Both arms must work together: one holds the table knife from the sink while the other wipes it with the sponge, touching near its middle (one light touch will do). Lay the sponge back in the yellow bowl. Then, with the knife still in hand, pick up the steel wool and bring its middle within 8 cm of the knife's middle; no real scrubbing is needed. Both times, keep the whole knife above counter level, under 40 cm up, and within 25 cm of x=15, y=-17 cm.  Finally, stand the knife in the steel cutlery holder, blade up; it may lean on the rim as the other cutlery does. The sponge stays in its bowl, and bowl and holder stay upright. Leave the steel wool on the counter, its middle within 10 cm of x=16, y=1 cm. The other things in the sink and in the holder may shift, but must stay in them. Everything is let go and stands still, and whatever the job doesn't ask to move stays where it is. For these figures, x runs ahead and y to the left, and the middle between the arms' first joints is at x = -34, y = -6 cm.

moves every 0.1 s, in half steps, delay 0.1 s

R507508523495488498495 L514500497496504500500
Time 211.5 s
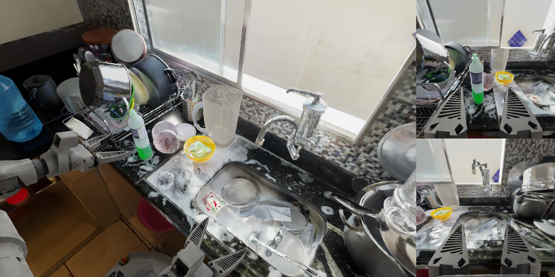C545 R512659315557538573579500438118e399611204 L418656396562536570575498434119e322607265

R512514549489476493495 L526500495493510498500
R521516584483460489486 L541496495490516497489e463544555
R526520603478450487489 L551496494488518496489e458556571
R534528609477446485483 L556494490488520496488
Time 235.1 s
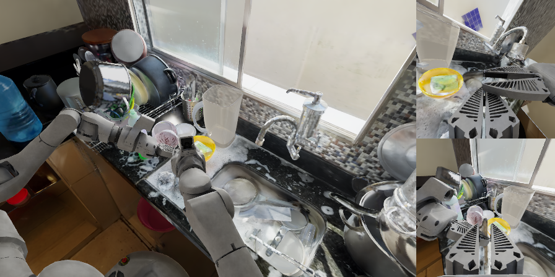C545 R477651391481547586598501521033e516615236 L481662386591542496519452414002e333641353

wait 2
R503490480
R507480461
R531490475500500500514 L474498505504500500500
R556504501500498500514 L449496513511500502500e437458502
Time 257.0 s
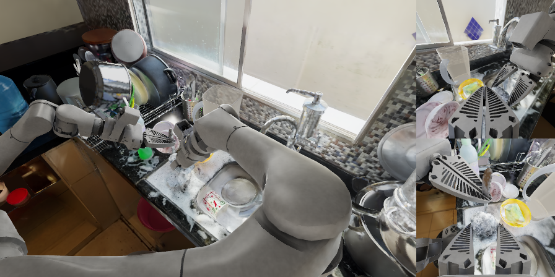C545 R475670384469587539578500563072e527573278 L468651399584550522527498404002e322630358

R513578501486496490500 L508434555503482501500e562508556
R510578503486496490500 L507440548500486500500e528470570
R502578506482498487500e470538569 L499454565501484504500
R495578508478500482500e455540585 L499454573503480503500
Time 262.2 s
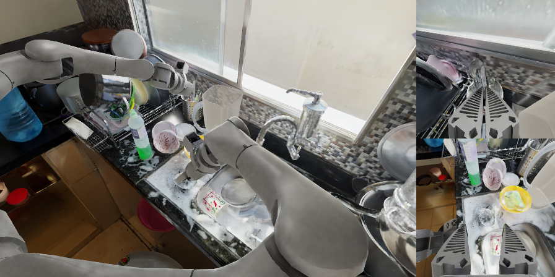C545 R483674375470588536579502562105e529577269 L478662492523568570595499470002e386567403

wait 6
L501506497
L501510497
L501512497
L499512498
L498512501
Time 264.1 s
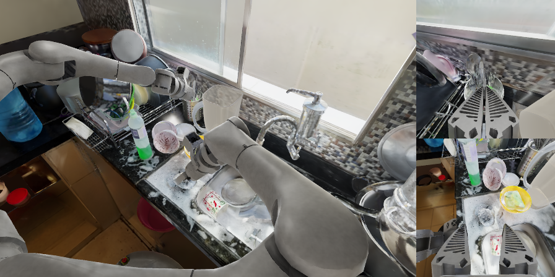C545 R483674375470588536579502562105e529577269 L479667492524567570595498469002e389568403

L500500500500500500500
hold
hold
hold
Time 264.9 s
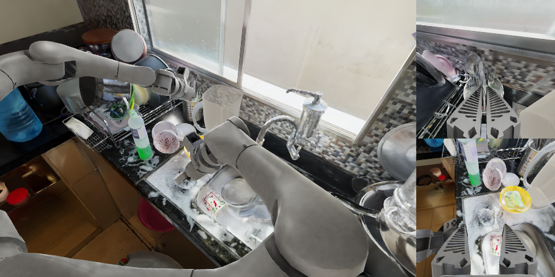C545 R483674375470588536579502562105e529577269 L479667492524567570595498469022e389568403

hold
hold
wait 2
L496488489
L493478477
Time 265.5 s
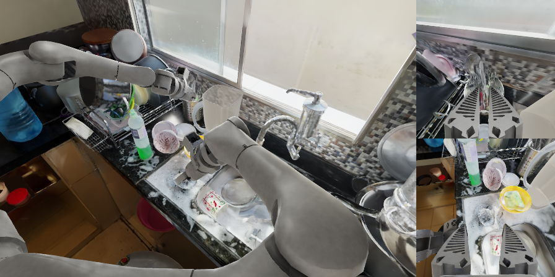C545 R483674375470588536579502562105e529577269 L479667491524567570595498469024e387567403

L487464466500500500508
L485456461500500500508
L484450457500498500510
L484450457499498498507e471456498
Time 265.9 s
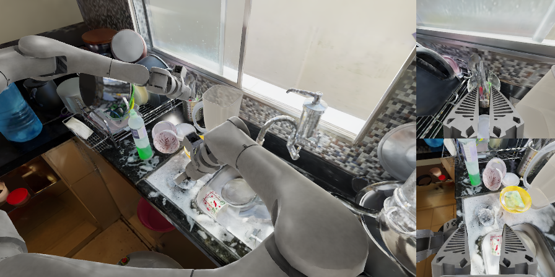C545 R483674375470588536579502562105e529577269 L475659482523567570595499469034e381562404

L488456462499500498507e480456497
L494454472
L499472485
L496492495
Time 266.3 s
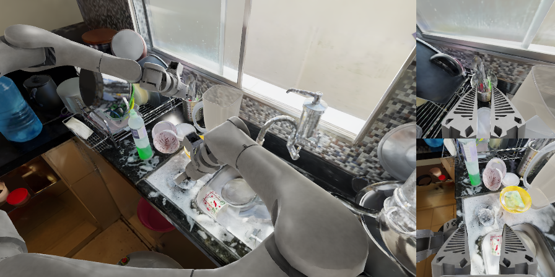C545 R483674375470588536579502562105e529577269 L474653477524567570595499469038e378557403

hold
hold
hold
hold
hold
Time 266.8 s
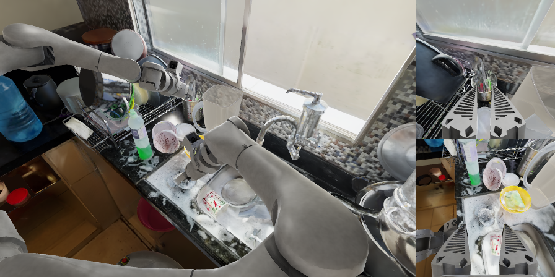C545 R483674375470588536579502562105e529577269 L474653477524567570595498469038e378557403

hold
hold
hold
hold
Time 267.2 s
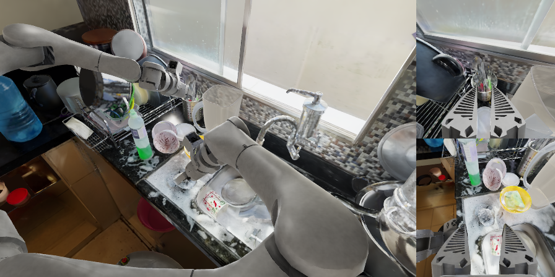C545 R483674375470588536579502562105e529577269 L474653477524567570595498469038e378557403

hold
hold
hold
hold
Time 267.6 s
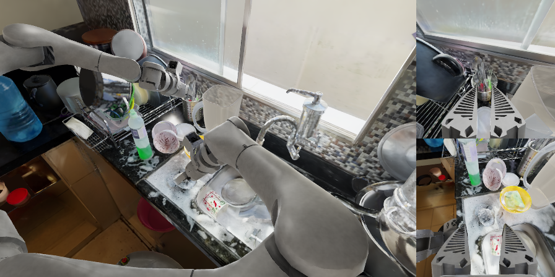C545 R483674375470588536579502562105e529577269 L474653477524567570595498469038e378557403

hold
hold
hold
hold
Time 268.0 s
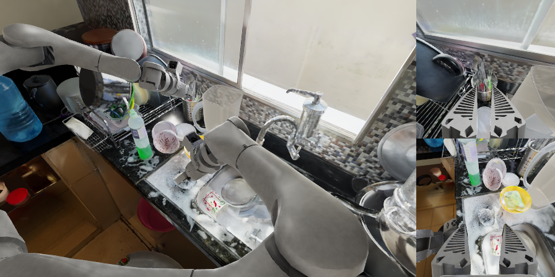C545 R483674375470588536579502562105e529577269 L474653477524567570595498469038e378557403

done
